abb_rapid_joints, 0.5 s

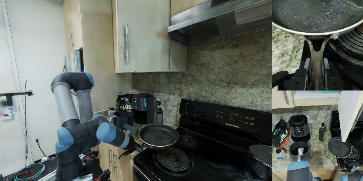R joints -267 -102 135 -117 -42 -97, 334 -304 137, 74 11 -66, 13 -99 -2, 15. Camera -30 -754 568, 60 78 -15, 79 -61 -1
MoveAbsJ [-266.9,-101.9,135.1,-117.0,-42.1,-96.9], vmax, fine, tool0;
g_MoveTo 15.3;

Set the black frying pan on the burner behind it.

MoveAbsJ [-267.7,-102.8,134.1,-114.6,-40.4,-98.5], vmax, fine, tool0;
g_MoveTo 0.0;
